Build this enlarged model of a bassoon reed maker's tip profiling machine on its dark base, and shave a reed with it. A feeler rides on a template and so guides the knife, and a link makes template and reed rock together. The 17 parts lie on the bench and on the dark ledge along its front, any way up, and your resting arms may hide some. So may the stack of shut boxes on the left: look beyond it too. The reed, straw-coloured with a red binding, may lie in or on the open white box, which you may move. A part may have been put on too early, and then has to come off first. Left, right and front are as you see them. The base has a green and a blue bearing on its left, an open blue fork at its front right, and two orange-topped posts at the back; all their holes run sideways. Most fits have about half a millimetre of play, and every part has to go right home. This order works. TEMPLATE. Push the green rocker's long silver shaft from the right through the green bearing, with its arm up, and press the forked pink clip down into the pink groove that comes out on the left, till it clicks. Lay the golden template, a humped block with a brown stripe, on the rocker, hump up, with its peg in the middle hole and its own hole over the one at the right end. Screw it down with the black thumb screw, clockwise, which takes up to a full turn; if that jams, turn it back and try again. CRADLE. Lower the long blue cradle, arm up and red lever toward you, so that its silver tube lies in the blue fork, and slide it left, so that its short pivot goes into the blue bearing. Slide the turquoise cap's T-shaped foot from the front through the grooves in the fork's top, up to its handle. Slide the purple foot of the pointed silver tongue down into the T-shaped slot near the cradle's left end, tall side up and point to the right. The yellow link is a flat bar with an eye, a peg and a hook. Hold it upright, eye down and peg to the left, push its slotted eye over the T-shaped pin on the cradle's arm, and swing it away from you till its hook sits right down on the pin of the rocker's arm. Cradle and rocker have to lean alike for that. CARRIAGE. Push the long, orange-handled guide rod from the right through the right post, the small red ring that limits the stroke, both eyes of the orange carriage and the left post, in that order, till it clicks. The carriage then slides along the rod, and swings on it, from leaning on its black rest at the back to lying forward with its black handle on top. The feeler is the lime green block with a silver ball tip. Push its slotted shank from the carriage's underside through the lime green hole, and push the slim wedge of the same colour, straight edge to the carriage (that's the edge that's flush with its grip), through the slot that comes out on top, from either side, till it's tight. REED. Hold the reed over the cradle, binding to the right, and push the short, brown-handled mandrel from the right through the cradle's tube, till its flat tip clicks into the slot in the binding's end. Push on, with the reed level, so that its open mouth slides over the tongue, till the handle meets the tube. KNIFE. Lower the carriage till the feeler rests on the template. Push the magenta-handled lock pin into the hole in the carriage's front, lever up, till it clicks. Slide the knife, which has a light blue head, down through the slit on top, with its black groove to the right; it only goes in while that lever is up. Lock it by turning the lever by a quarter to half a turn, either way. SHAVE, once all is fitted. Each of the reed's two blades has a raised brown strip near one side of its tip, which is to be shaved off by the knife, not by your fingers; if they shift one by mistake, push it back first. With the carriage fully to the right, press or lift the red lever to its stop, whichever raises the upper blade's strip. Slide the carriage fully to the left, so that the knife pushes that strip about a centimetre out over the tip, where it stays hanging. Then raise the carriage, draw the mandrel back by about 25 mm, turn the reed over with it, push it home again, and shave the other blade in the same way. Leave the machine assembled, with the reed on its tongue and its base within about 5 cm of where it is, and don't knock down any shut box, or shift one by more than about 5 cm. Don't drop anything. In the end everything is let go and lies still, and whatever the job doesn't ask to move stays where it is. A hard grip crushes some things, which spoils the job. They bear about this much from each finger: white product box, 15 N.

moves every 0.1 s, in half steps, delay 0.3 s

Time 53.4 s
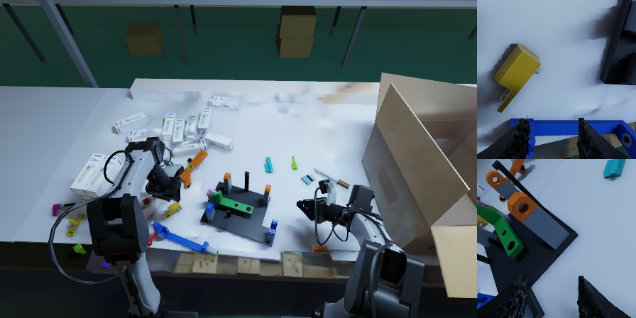C551 R551688352431546556572553546037 L441691357517598495596482477036

L458502498515560519500
L456502498515560519500
L458504498513560519500
L460504498513556519500
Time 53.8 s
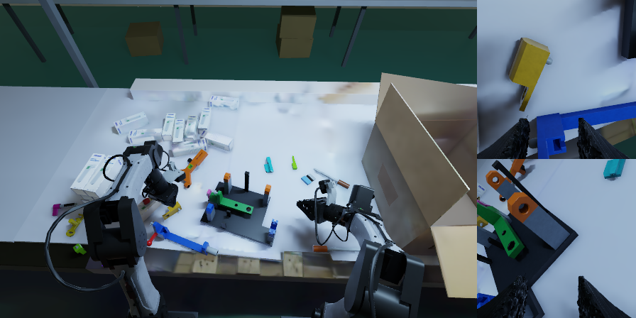C551 R551688352431546556572553546037 L437693354511599495586488451036

L468500504511544517500
L474502507511530513500
L481502513511520511500
L483506511510514510500
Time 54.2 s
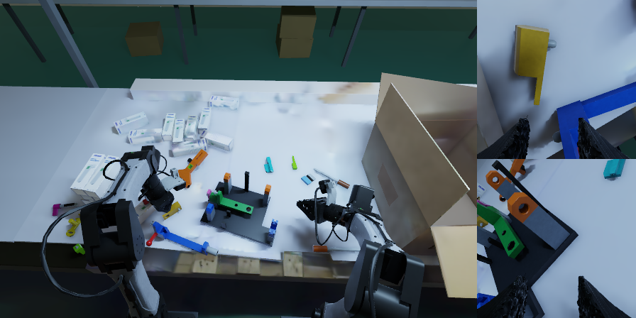C551 R551688352431546556572553546037 L433696351505600495571493430036

L483506511508510510500
L483506511508510510500
L483504511508508510500
L485500511508506508500
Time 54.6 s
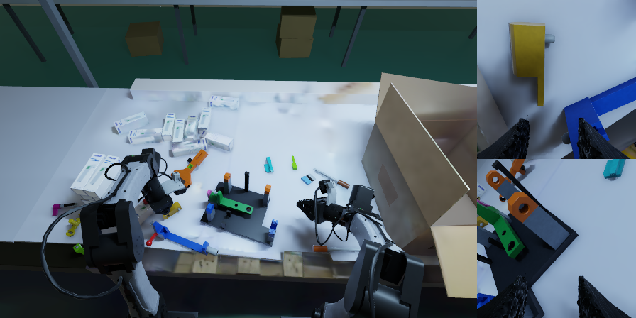C551 R551688352431546556572553546037 L432698350503600496564495424036

L487494511508504508500
L487490513508504508500
L487490511508504508500
L486490509506504508500
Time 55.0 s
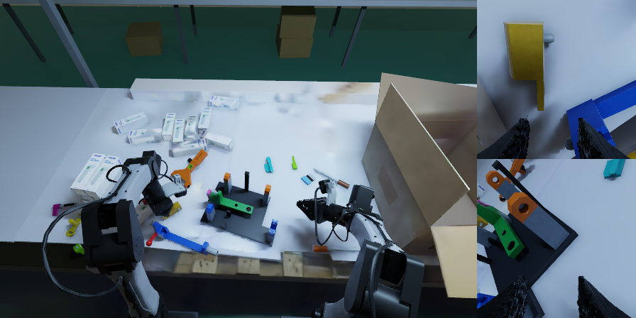C551 R551688352431546556572553546037 L432700350502600497562496422036

L486490509506502508500
L488490509506502506500
L492492506504500504500
L496496504
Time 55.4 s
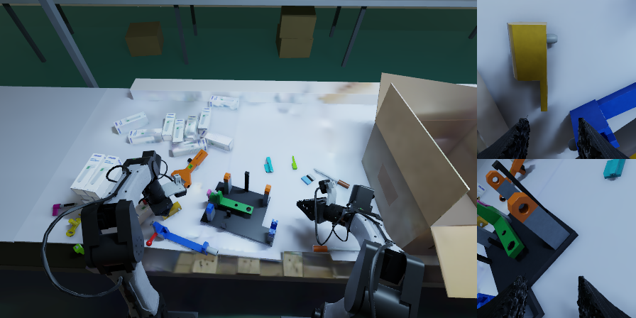C551 R551688352431546556572553546037 L431700351501600498562498421036

hold
hold
hold
hold
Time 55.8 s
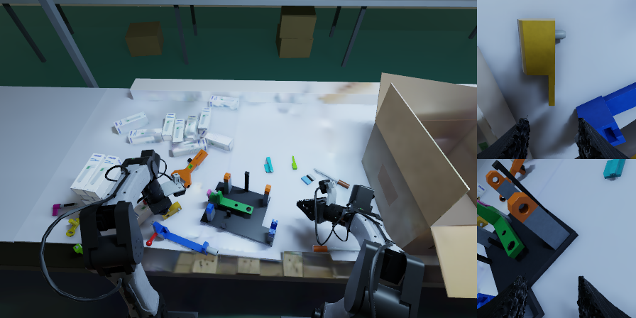C551 R551688352431546556572553546037 L430699351498600500561501421036

L498504502498500496496
L498510502494500494500
L498512504492500494500
L498518504490500492500
L500526502484500491500
L502532496481500489500
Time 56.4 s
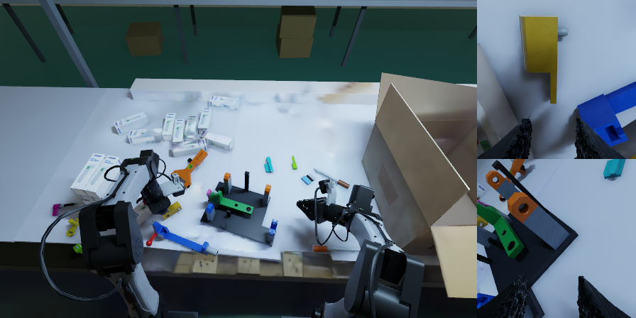C551 R551688352431546556572553546037 L429699352498600500562501421033

L508528492481500489500
L511520487486500491500
L513516489488502491500
L513516489488502491500
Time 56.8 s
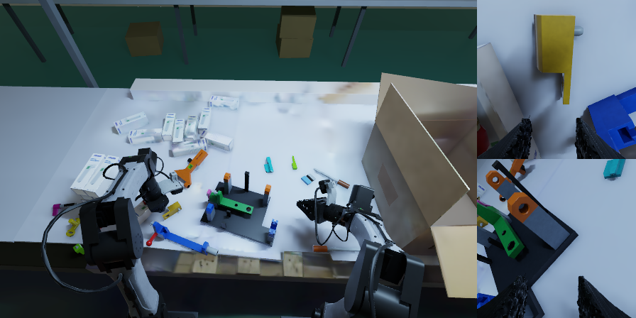C551 R551688352431546556572553546037 L427700354498600499562500422033

L513516489488500491500
L512514491490500492500
L510510492494500494500
L506504496
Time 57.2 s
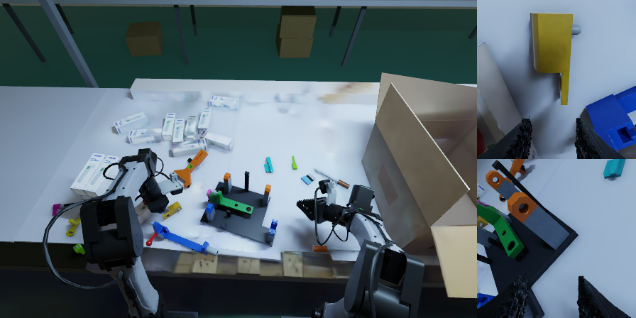C551 R551688352431546556572553546037 L427701353500600497562498421033

hold
hold
L500516500
L500530498
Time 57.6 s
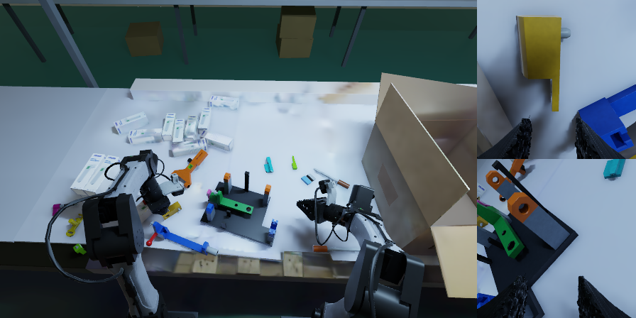C551 R551688352431546556572553546037 L429702352503600494562493422033

L500532498
L502540498
L500540502
L500540504
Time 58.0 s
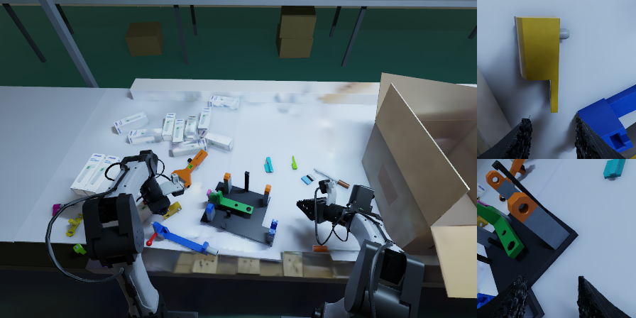C551 R551688352431546556572553546037 L429703352503600493562493422033

L500538504
L500530504
L500528504
L500530504
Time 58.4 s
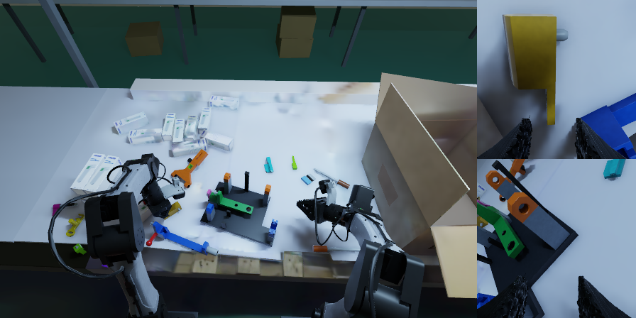C551 R551688352431546556572553546037 L429707351503600492562492422033

L500534502
L500530500
L500522502
L500516502
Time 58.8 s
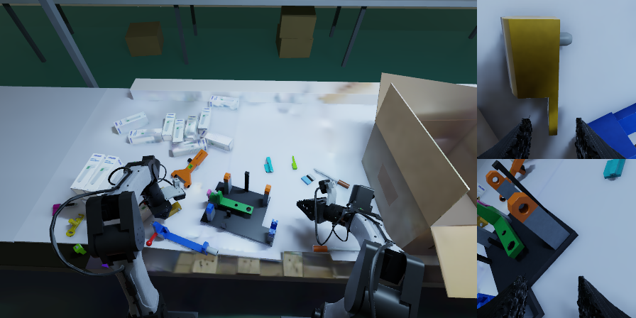C551 R551688352431546556572553546037 L429710351503600493562492422033

L500514502
L500514500
L500514500
L500512500
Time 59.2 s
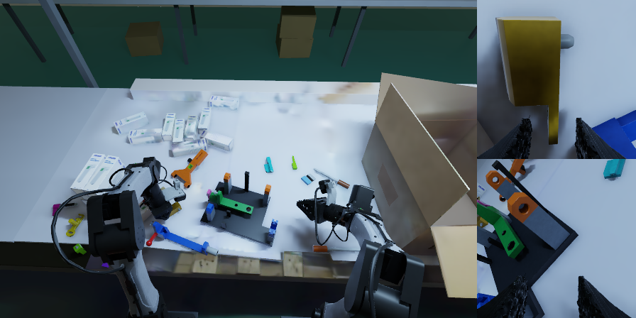C551 R551688352431546556572553546037 L429711351503600493562492422033

L500506502
L500504502
hold
hold
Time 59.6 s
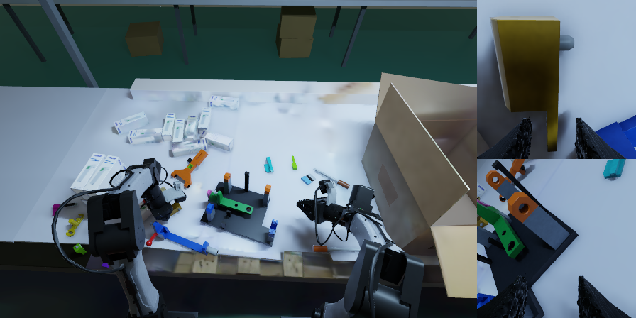C551 R551688352431546556572553545037 L429712351503600493562493422033

L500500498498500500474
L500500498498500500474
L500500498498500500488
hold
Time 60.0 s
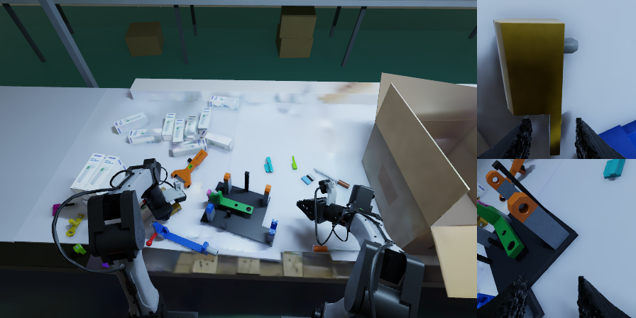C551 R551688352431546556572553545037 L429713352503600494562493422026

hold
hold
L500500498498500500494
L500500498498500500494
L500500498498500500495
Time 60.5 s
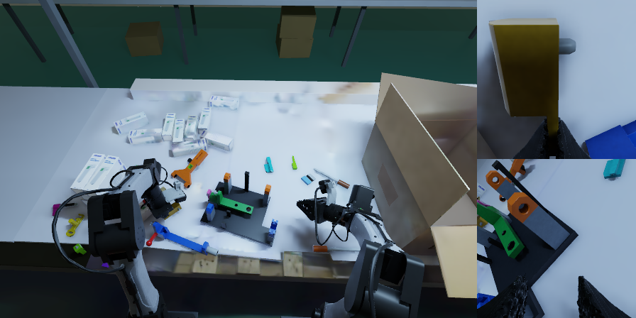C551 R551688352431546556572553545037 L429713352503600494562493422006

L500500498498500500495
L500500498498500500495
hold
hold
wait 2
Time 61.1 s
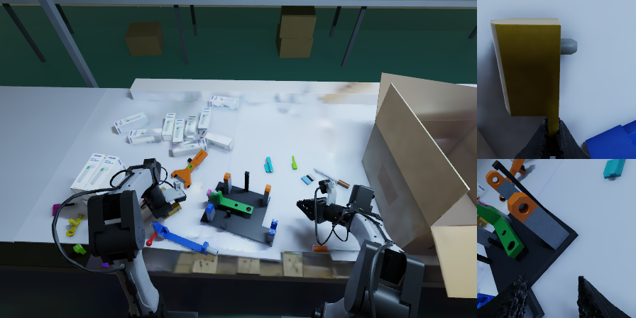C551 R551688352431546556572553545037 L429713352503600494562493422006

R509480488500498500500 L500484498
R519458477500496498500 L500468498
R487454473503484488500 L500440500500498500495
R447456471509470480500 L502414506504496500495
R437476471507472482500 L502420508506496500495
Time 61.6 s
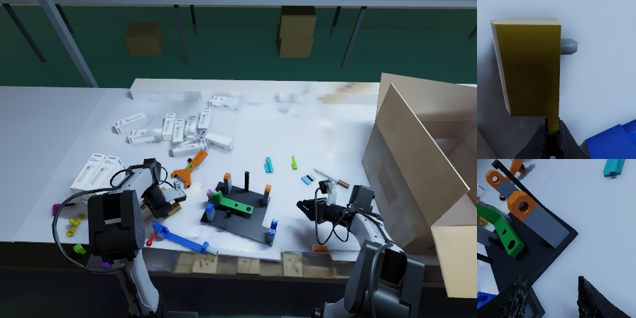C551 R552688351431547555572554545037 L429713351503600493562492422006

R429492471505468480500 L518422505510484496495
R431500471507470476500 L536420502513470489495
R441500477507474478500 L538424506515472489495
R437494475513472475500 L549414516521466485495
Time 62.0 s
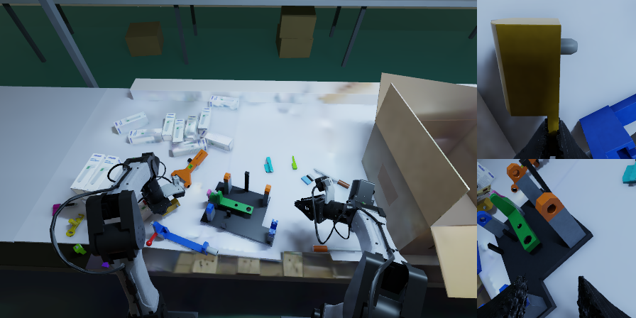C551 R546681348429549550570546554037 L429706352503599490562490423006

R435498473515470473500 L553410519523460483495
R443500477511474475500 L547420518521466485495
R441504471513472475500 L551416516521462481495
R438504467515470473500 L557414513521460479495
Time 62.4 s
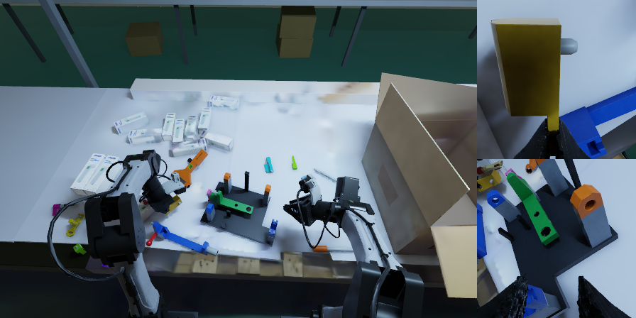C551 R536681345427554541565537566037 L433701351508599491572488432006

R449504470513474477500 L549420514519466481495
R446504465515472477505 L555414511519464479495
R444508463517470475505 L559412511519460475495
R454508466513476479500 L549420510519466479495
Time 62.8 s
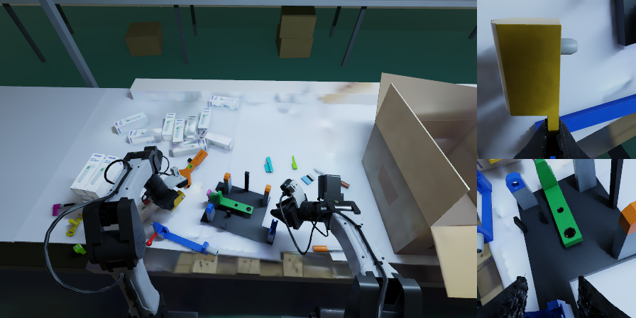C551 R525680341427560533556526579037 L439695352515599495582485445006

R452510460517472477500 L554414507517464475495
R454514458519472473500 L560410505515460471495
R448518450523466469500 L570406501510456467495
R447522445524464467500 L574402500510454463495
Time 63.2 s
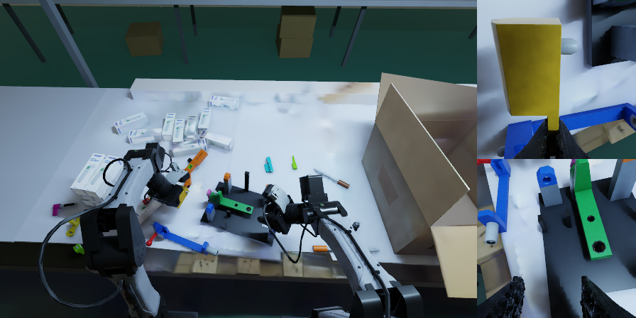C551 R515679337428564527545514588041 L446689352523597499589479459006

R462526452526468465500 L576402498506454464495
R468530454528470463500 L574406496504454462495
R476530459530470460505 L574412494498454462495
R482530463532472460505 L574414492496456460495
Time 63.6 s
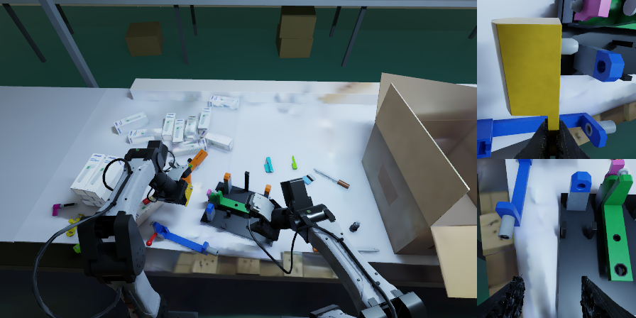C551 R505679330431569522529498596041 L454683351533594502592468478006

R491530470534474458500 L572418489492458460495
R497528474534476458500 L572420489490460460495
R503528480536476458500 L569424487486460463495
R507526484536478456500 L567428485484462463495
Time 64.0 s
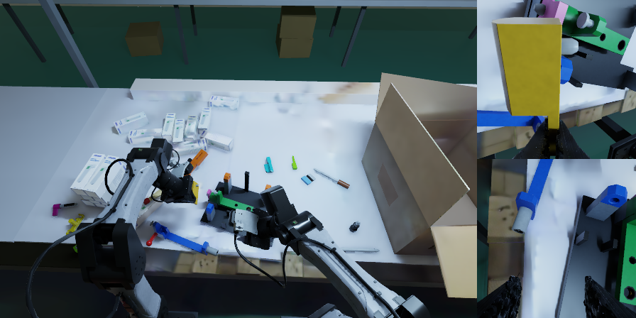C551 R498680323439576522510480598046 L463677349545589503589455501006

R511524489538478456500 L565432485480464465495
R514522493540480456500 L563434483478466465495
R518516499542482456505 L563440483476468467495
R520514503542482454505 L561442483474468467495
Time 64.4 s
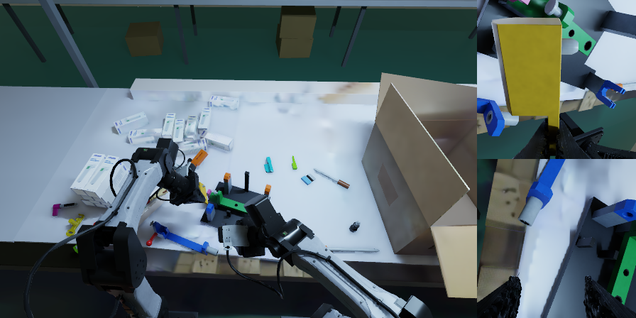C551 R495682319448581527491464593046 L471673347556583501580446525006

R524510507542484454500 L559448483470470469495
R527508511542486454500 L557454485468472469495
R529504513544486452500 L555460485467474472495
R529500517544486452500 L555466487463474472495
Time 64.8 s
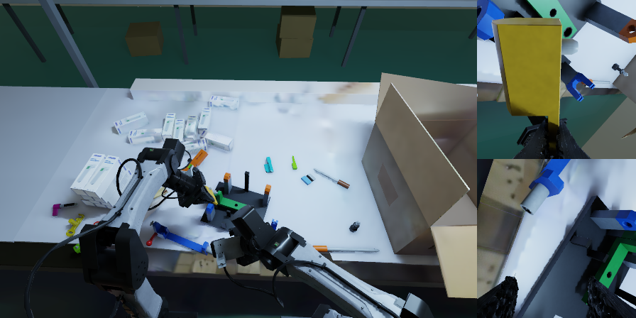C551 R494682318459584536472451582050 L479670345565576496568444547006

R531496517544488452500 L554474489461476474495
R531492519544490452500 L554480489457476474495
R529486517546490450500 L554482491457476476495
R529482517546490450500 L552480489457478478495
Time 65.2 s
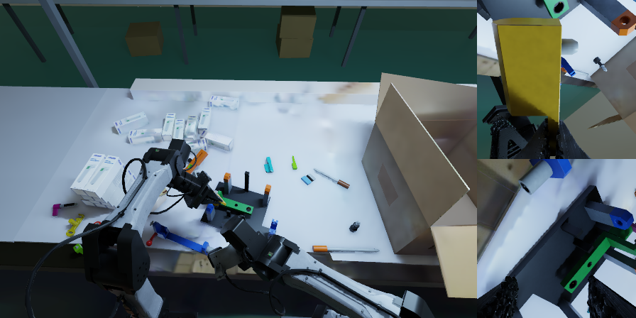C551 R495681318470582549454443568050 L485667343572569491556450566006

R527478517546490450500 L552480491457478478495
R527476519546490450500 L550480494455480478495
R525472517548492450500 L550480494455480480495
R523468517548492450500 L550480492455480480495
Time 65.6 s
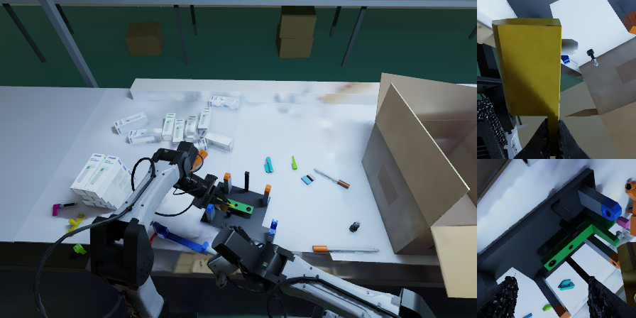C551 R496678319480576562438441552050 L492668340577562483545466583006

R519466517548494450500 L546476492457482482495
R519468517546496454500 L542476492461484482495
R515474515538498462500 L534478496469488483495
R513484519531502472500 L526478499479490485495
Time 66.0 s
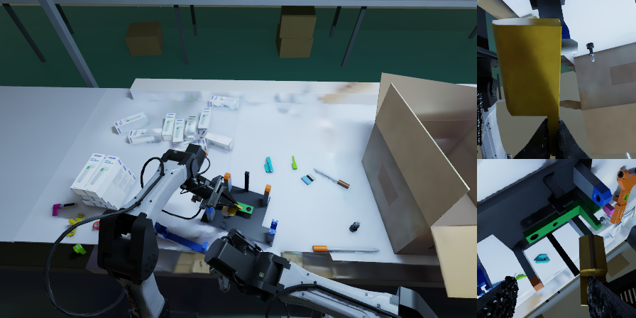C551 R496673319488566575424446535050 L497668339581554477535486593006

R511494523523504479500 L522478499485494487495
R509504528519504481500 L520478499489494487495
R509506528517504483500 L520480497491496486495
R509508528515504485500 L520478497493496486495
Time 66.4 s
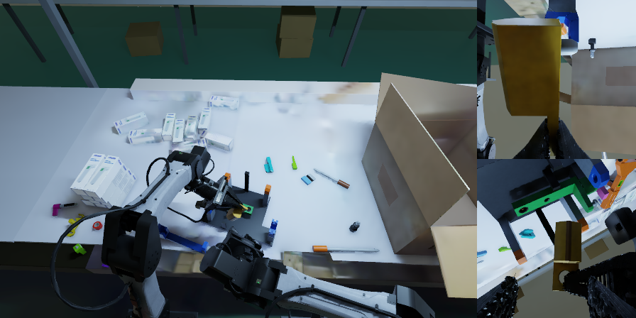C551 R497669320494556583415453525050 L501668338584548474529502596006

R511506523513504487500 L516480497497498486495
R511504517511506489500 L514480497499498488495
R509504514512506491500 L512482497501500488495
R511504511510506492500 L512482497501500488495
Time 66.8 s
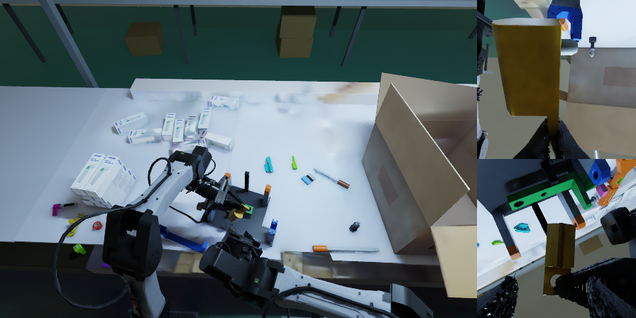C551 R496670322494553585413456522050 L502668338585546473527507596006

R511506511510506492500 L512482497501500488495
R512506509510506492500 L510484498504500490495
R510506510508506492500 L506486500504500492495
R508500508506506496500 L502486500504500496495
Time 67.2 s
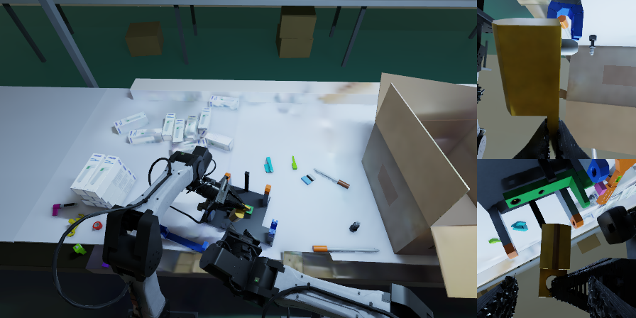C551 R496669323494552585413456521050 L502668338585544473526508596006

R504498504 L500488500
R502498502 L500490498
L498490498
L498490498
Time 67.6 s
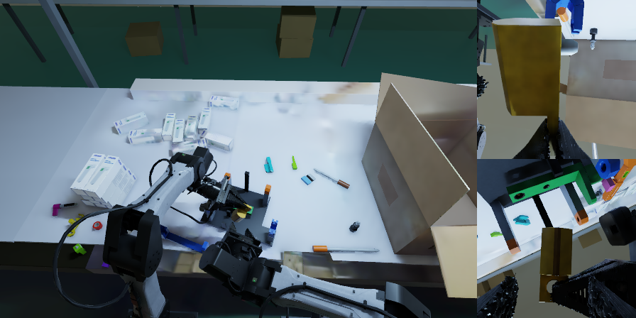C551 R497670324498549587411459521050 L504667338587541473527507596006

L498490498
L498492498
L498494500
hold
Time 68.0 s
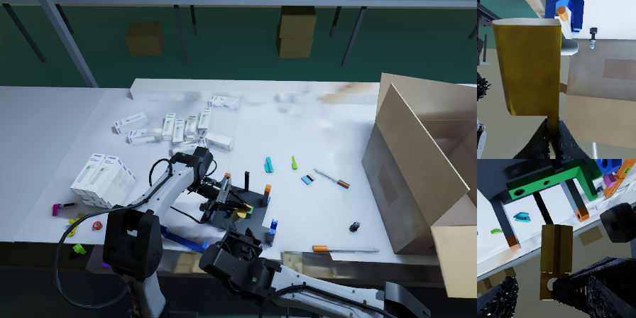C551 R498670324499548588412459522050 L504667338587541473527507596006

hold
hold
R498506510498500502505
R497512520498500502505
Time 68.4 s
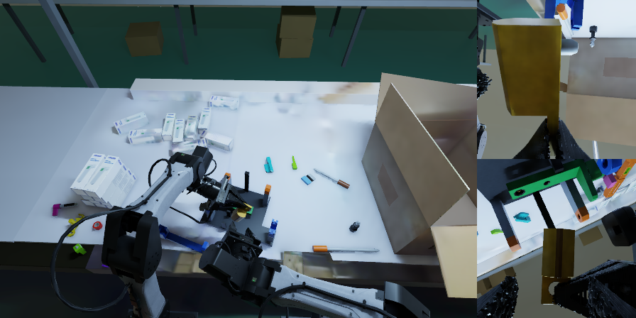C551 R498670324499548588412459522050 L504666338587541473527506596006

R493518528
R487522529496496502500
R483522529496492504500
R481520529496492504500
R481514519498490504500
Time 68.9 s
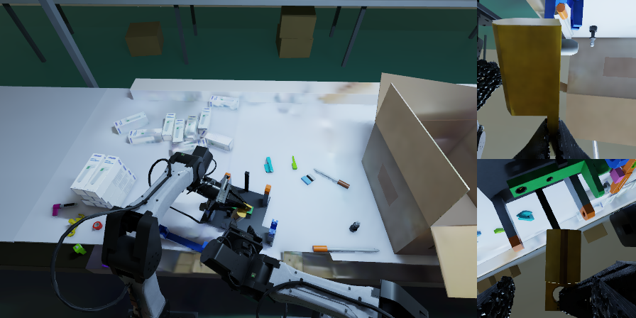C551 R499671328502548588413458525055 L504666338587541473527506596006

R481512517498490502500
R483510515498490502500
R485512517498492502500
R485512513496492500500
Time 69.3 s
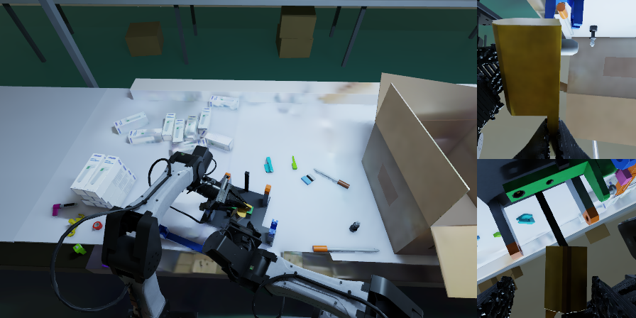C551 R499674332502548588413457525055 L504665338587541473527506596006

R485512513496490500500
R485510513496490500500
R485510515498490502500
R484508509498492502500
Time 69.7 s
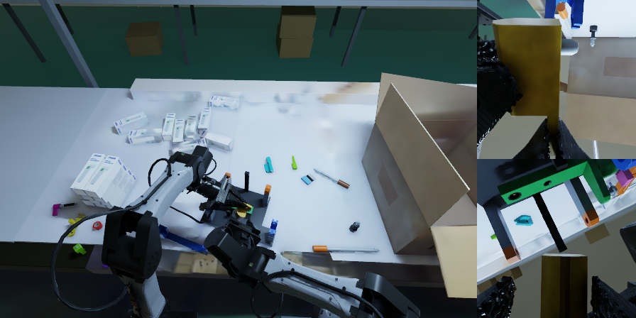C551 R498676334502548588413457525055 L504665338587541473527506596006

R486508505498492502500
R486504501498492502500
R488504499498492502500
R488504499496492500500
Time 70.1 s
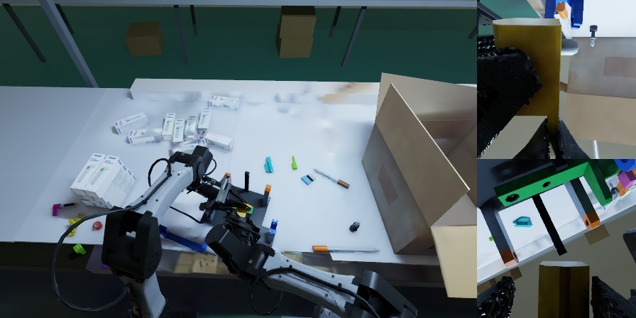C551 R498677337502548588413457525055 L504665338587541473527506596006

R490504498496492500500
R490504498496492500500
R494502500
hold
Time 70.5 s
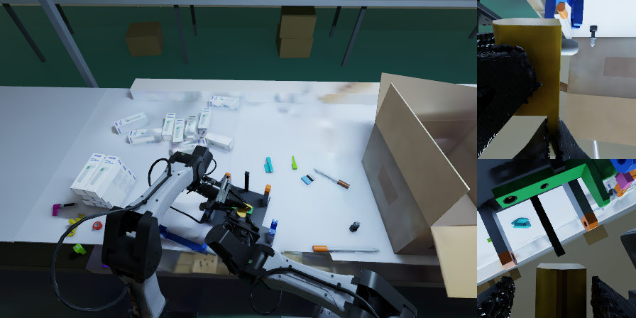C551 R497677337500548587413457524055 L503665338587541473527506596006

hold
hold
R500498500502502500460
R502496500502502500460
